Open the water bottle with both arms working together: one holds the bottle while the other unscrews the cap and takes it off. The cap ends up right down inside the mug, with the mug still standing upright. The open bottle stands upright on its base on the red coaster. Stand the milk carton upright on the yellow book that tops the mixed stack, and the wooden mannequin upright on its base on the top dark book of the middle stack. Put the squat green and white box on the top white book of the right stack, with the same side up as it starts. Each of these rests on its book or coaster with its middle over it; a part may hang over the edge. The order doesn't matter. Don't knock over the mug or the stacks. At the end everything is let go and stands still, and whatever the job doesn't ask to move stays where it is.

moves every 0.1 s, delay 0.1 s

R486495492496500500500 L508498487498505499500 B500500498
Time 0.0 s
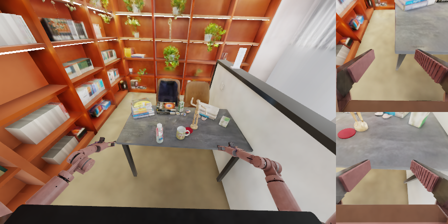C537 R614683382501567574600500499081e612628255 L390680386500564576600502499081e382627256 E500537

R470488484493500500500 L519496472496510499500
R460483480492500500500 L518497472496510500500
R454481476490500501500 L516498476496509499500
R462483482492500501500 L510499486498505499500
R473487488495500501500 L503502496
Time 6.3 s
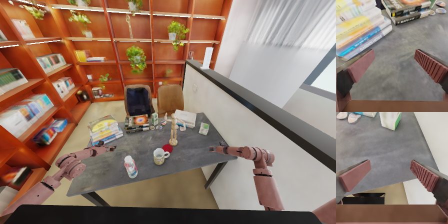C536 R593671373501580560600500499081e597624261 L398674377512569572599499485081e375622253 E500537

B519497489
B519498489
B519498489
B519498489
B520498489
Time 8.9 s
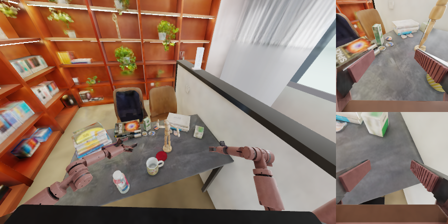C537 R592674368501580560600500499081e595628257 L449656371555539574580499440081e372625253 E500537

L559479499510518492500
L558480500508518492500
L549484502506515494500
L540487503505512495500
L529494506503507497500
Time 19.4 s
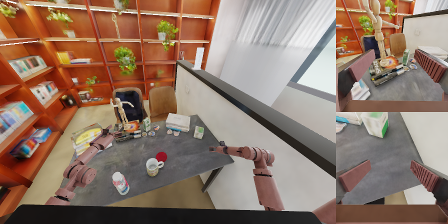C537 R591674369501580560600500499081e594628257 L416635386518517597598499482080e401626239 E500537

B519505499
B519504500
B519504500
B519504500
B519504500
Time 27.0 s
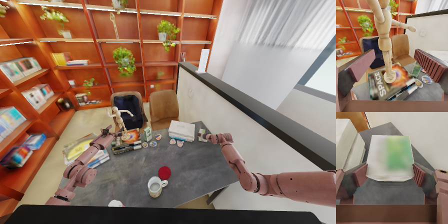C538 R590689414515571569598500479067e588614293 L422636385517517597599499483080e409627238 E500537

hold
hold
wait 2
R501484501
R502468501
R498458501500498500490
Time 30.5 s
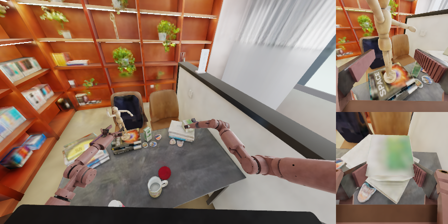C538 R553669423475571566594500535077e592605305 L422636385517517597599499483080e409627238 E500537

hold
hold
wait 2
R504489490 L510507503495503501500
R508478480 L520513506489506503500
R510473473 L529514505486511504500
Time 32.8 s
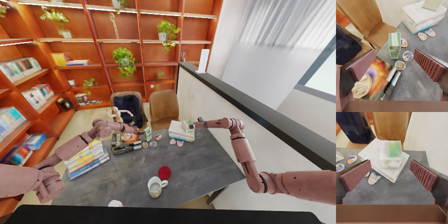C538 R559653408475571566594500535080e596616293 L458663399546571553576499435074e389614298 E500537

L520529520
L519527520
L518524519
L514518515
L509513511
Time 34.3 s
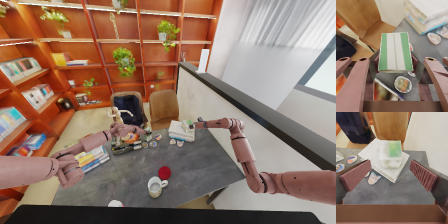C538 R559653408475571566594500535080e596616293 L468678410546571554576500436037e403608306 E500537

L500500500500500500464
L500500500500500500464
L500500500500500500464
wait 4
L501485497
L501470494
L498468491
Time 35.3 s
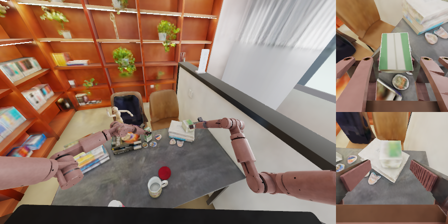C538 R559653408475571566594500535080e596616293 L469674408546571553576499435037e401609305 E500537

L496470489
L481474480500503500490
L468477471500505500490
L457481467501505500490
L450484465501505500490
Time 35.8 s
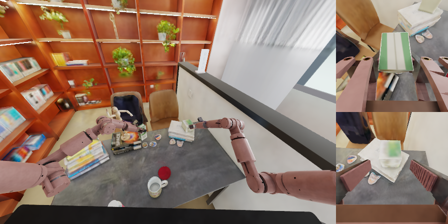C538 R559653408475571566594500535080e596616293 L459659398548571551573500432037e387612299 E500537

L444486468500504500490
L442488471499504501490
L440488474500504501490
L440489475500503500490
L438491477500502501490
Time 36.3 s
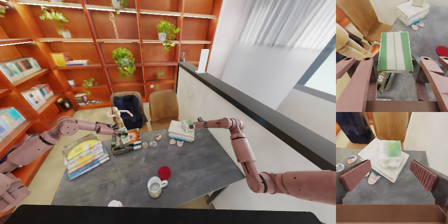C538 R559653408475571566594500535080e596616293 L426650380554571546566499425036e357606284 E500537

L438491478500503501490
L437491481500503500490
L436490484500502500490
L435491488499501501490
L435491492500501500490
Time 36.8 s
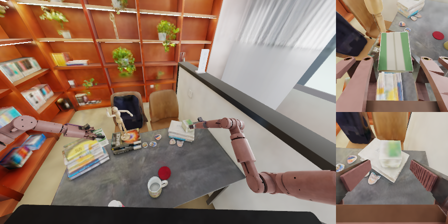C538 R559653408475571566594500535080e596616293 L396645370556571543561500421036e341595272 E500537

L436491499500501500490
L436493504
L444495507500500500490
L452497508
L467503505500500499490
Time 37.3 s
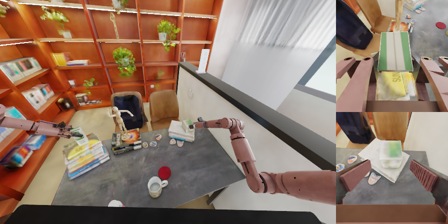C538 R559653408475571566594500535080e596616293 L360642370557571541559500419036e337586275 E500537

L481508504
L491516503
L498521501
L501512500
L501502501
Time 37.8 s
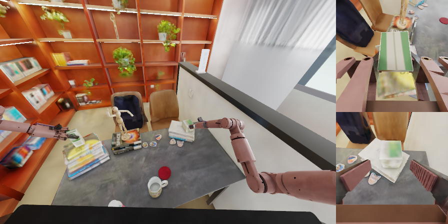C538 R559653408475571566594500535080e596616293 L356650371557571541559499419036e338584281 E500537

hold
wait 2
L500501500
L500503500
L500503500
L500502500
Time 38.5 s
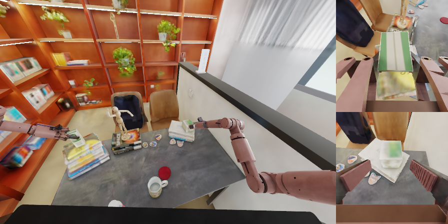C538 R559653408475571566594500535080e596616293 L355650371557571541559499419036e339585281 E500537

L500502500
L500503500
L500503500
L500503500
L500500500
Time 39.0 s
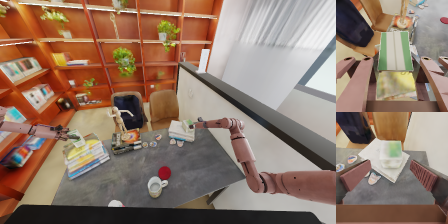C538 R559653408475571566594500535080e596616293 L356651372558570542559499419036e339585282 E500537

L500500500
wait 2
L500501500500500500540
L500501500500500500540
L500500500500500500540
L500500500500500500522
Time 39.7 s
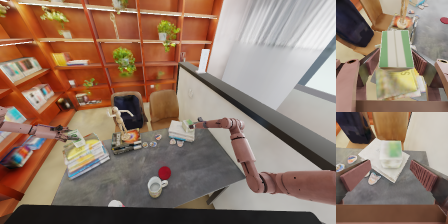C538 R559653408475571566594500535080e596616293 L356651372558570542559499419074e339585281 E500537

L500500500500500500507
hold
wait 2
R492501487501496500500 L492491494
R485503475501493500500 L484481488
R478505463500490500500 L477473485
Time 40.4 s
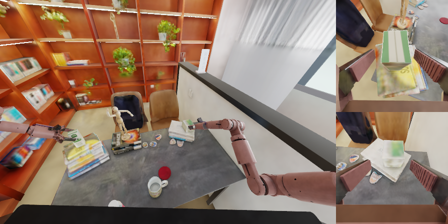C538 R557653405473570566592500538080e597617290 L353648370558570542559499419080e338584281 E500537

R472505454501488500500 L474469482
R470506450502487501500 L479474484
R469505448501486501500 L485480487
R469506448501486501500 L495483488
R468506449502486502500 L504486489
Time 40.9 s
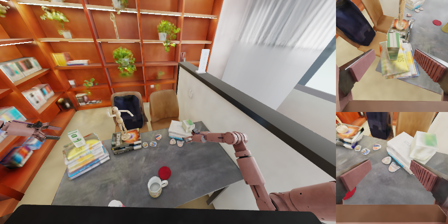C538 R539655376455568558579500562080e602625274 L343633361557570542559500419080e334578276 E500537

R468506448503486502500 L503494493
R467506447503485503500 L500499498
R467506448502485504500
R468506449502485504500
R467506449503485504500
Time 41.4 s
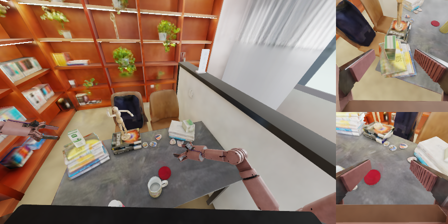C538 R522658351437562547560500580080e608628261 L344631360557570542559500419080e333578273 E500537

R467507449503485504500
R467506447502484504500
R468506448501484504500
R468506448501484505500
R468505448501484505500
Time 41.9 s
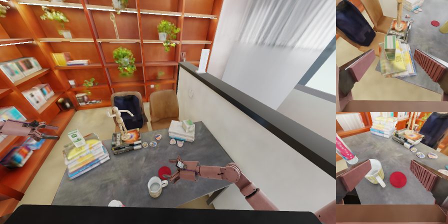C538 R501660320419553526530499595080e614628254 L344631360557571542559500419080e333578273 E500537

R468506448500484504500
R468505448500484505500
R470505449500484505500
R471504451500484504500
R475504461500487503500
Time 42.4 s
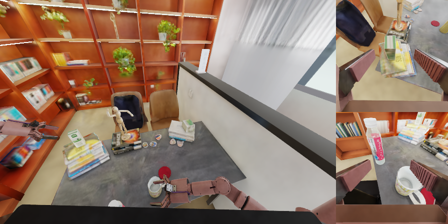C538 R485664291411546499499500600080e613628254 L344631360557571542559500419080e333578273 E500537

R479503470500490503500
R482504482500495502500
R484506494
R491504498
R498500499
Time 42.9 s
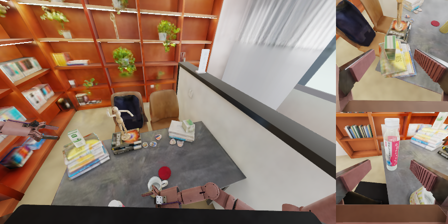C538 R476666282410543491490501600080e606627255 L344631360557571542559500419080e333578273 E500537

hold
hold
R486503499
R472506498
R461509497
R455512496
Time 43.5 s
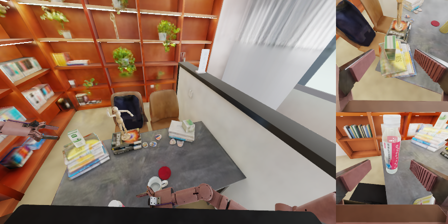C538 R466669282410543491490500600080e597626256 L344631360557571542559500419080e333578273 E500537

R455513495
R458514495
R468512495
R477507497
R489504499
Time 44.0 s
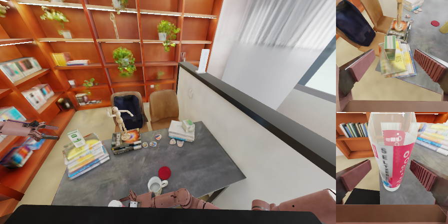C538 R447676279410543491489499599080e578620257 L344631360557571542559500419080e333578273 E500537

R497500499
hold
hold
R500500500499500500460
R500500500499500500460
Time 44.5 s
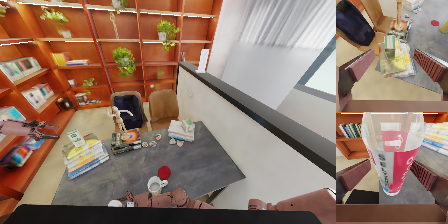C538 R445676279410543491490500599070e575618258 L344631360557571542559500419080e333578273 E500537

R500500501500500500460
R500500500500500500460
R500500500500500500460
R500500500500500500460
hold
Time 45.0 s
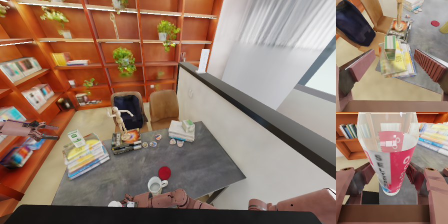C538 R445676279410543491490500599054e576618259 L344631360557571542559500419080e333578274 E500537

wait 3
R502490508 L516500498499507502482
R505480517 L531499497497514505482
R507475527501501500490 L546498496496520507487
R509475533501502500490 L557498494496525508500
R513477543501505500490 L562497495498527509500
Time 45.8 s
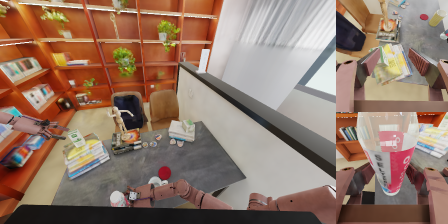C538 R448666289410543492492501600054e580620264 L364631357560578520533499405062e335575281 E500537

R516480550501507500490 L563496495499527510500
R520489552501507500490 L563496495499527510500
R524497554500507500490e514501521 L564496495500528510500
R526504553500506500490e514500521 L564496496502528510500
R527508552501506500490 L564496495503528509500
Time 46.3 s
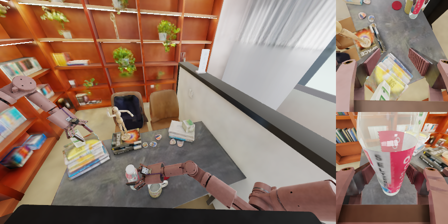C538 R460661318410543504505501600054e585620273 L398630353545589491481499402062e346571301 E500537

R527510551500506500490 L564495496504528509500
R527512551500506500490 L566495496504528509500
R524512545500505500490 L567495496505528508500
R520513538500503500490 L566495496507528508500
R514510528500502500490 L565495495508527507500
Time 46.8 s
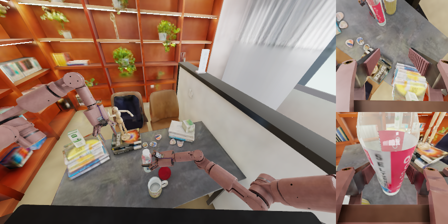C538 R473668343410543512514500599054e588618282 L432629350521596481435499424062e373569322 E500537

R510506520500502500490 L564496495508527506500
R505503510 L565496495508528505500
R501501502 L565496495508528505500
L561497495509526504500
L559497495509524503500e563499493
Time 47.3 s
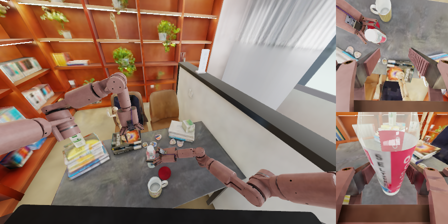C538 R476670348411543514516501599054e587616285 L466627348503600491405500467062e407565329 E500537

L547499496507520502500e552505489
L538502495505515500500
L520510497503508500500
L506517498
L501511499e505515495
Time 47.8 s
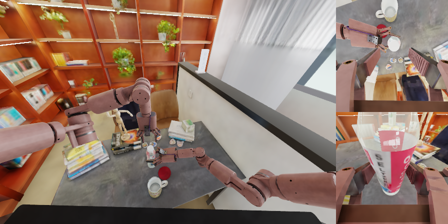C538 R476670348411543514516500599054e587616285 L482631347500600500401500490062e425566326 E500537

L499503500e505510496
L502501499
hold
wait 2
L500510499
L501520499
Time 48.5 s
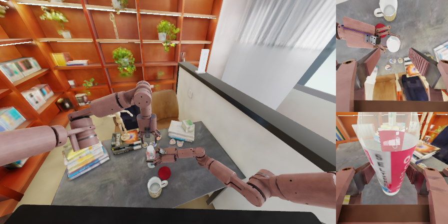C538 R476670348411543514516500599054e587616285 L482632347500600500401500490062e426570325 E500537

L500526499
L500528499e501523492
L500523499e503521492
L500519497
L500510499
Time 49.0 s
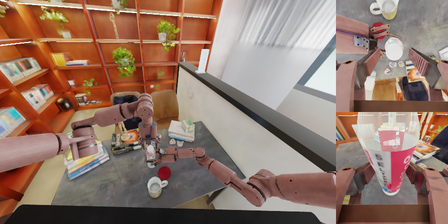C538 R476670348411543514516500599054e587616285 L482645346500600500401500490062e426579322 E500537

L500503500
hold
hold
L500500500500500500460
L500500500500500500460
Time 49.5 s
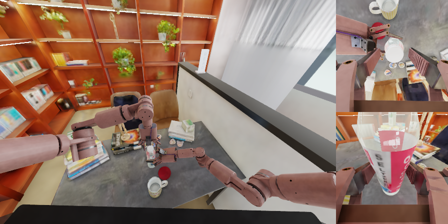C538 R476670348411543514516500599054e587616285 L482646346500600499401500490051e426580322 E500537

L500500500500500500460
L500500500500500500462
L500500500500500500462
L500500500500500500462
hold
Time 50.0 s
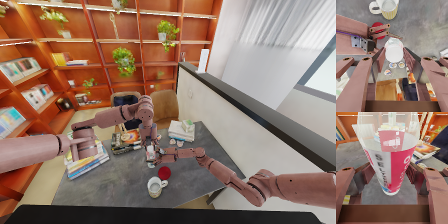C538 R476670348411543514516500599054e587616285 L482646346500600499401500490038e426580321 E500537

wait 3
L500500500500486500490
L500500500500473500490
L500500499500466500490
L500500499499461500490
L501499500500460500490
L501499499500459500490
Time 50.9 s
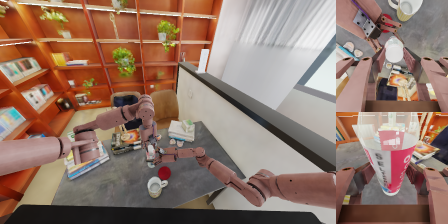C538 R476669348411543514516500599054e587616285 L482646347500600500430500429038e429583319 E500537

L501500499500460499490
L501500499500460499490
L500499499499459500490
L501498499499460500490
L501498499500460500490
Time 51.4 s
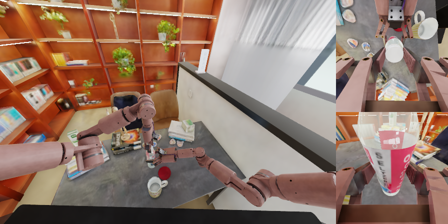C538 R476670347411543513515500599054e587616285 L482645347500600500504500400038e433587315 E500537

L501497499500460500490
L501497499500461500490
L501497499500463500490
L501498499499470500490
L502499499499475499490
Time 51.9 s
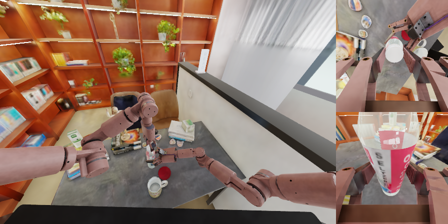C538 R476670347411543513515500599054e587616285 L482644347500600500570500428038e437588311 E500537

L501499499500487500490
Le497499503
Le495499504
hold
hold
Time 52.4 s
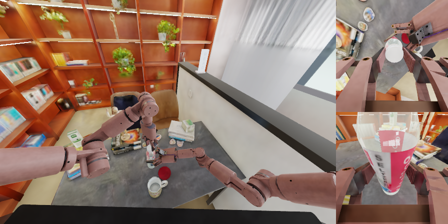C538 R476670347411543513515500599054e587616285 L483643347500600500577500437038e438588311 E500537

hold
hold
hold
L500487500
L500474500
L501476498500501499490
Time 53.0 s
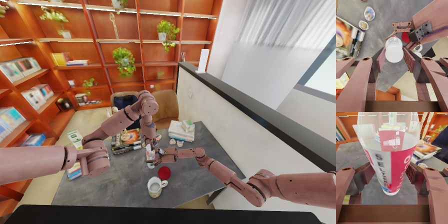C538 R476670347411543513515501599055e587616285 L482638346499600499577500437038e438587311 E500537

L502481495500502499490
L502501487500504500490e494506501
L503518481501506500490e490518497
L502532472501507500490
L505539465500507500490
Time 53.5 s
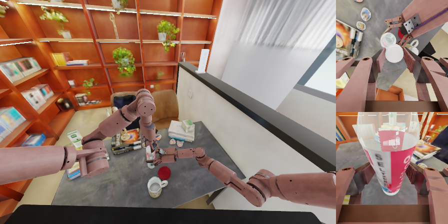C538 R476670347411543513515501599054e587616285 L483641337500600500571500430038e438591309 E500537

L509538456499504500490
L512533451499499500490
L515526455500495500490e501521479
L516522460500492500490e503515482
L511520472500493500490
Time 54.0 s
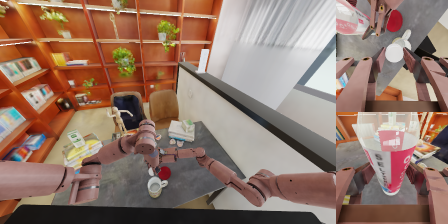C538 R476670348411543514515500599054e588616285 L490657315500600500575500434038e437605298 E500537

L508518481499495500490
L503518491
L500519498
L499512499
L499503499
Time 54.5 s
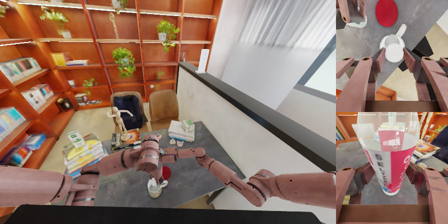C538 R476670348411543514515500599054e588616285 L492666310500600499578499438038e436609293 E500537

hold
hold
L498514502
L496527503501500500490
L496518501
L498505500
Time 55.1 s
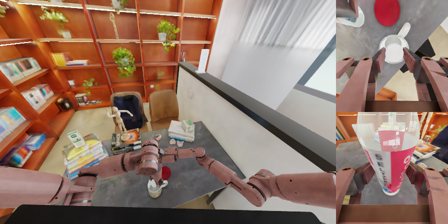C538 R476670348411543514515500599054e588616285 L491673310500600500578500438038e434611292 E500537

L500500500
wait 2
L501502499
L501504499499500501490
L500507500
L500508500
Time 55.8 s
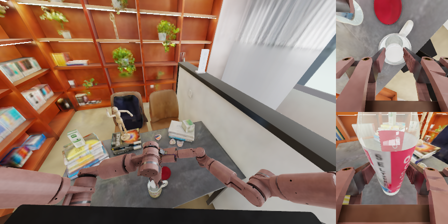C538 R476670348411543514515500599054e588616285 L491674311499600500578500438038e434612292 E500537

L500508499
L500509500
L499509500
L499508500e500505492
L500509500e501505491
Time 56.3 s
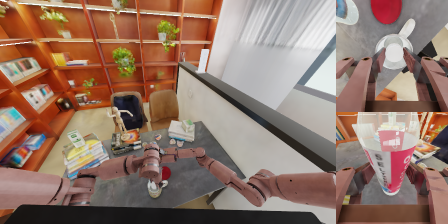C538 R476670348411543514515500599054e588616285 L491679311499600500578501437038e433613291 E500537

L501509498
L499508499
L499508499
L500509500
L500509500
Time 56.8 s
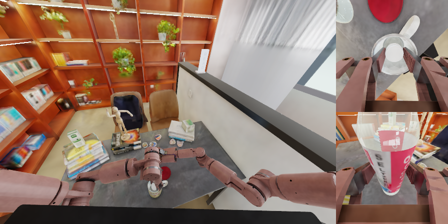C538 R476670348411543514515500599054e588616285 L492683310500600499578500438038e433614289 E500537

L499508500
L499509500
L500509500e501504493
L500504500e502503493
hold
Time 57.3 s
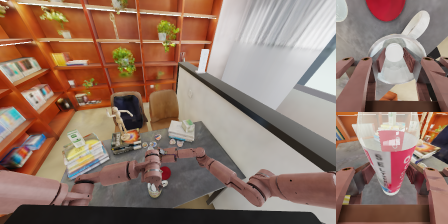C538 R476670348411543514515500599054e588616285 L491688311499600500578500437038e433615287 E500537

hold
hold
L500500499500500500514
L500500500500500500506
L500500500500500500505
hold
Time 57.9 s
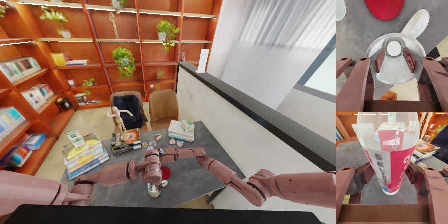C538 R476670348411543514515500599054e588617285 L491688310499600499578500438041e433615287 E500537

hold
hold
R512496496500498500490 L500485500
R525492492500495500490 L500469500
R537491485500491500490 L502455500
R544491477500488499490 L501445500
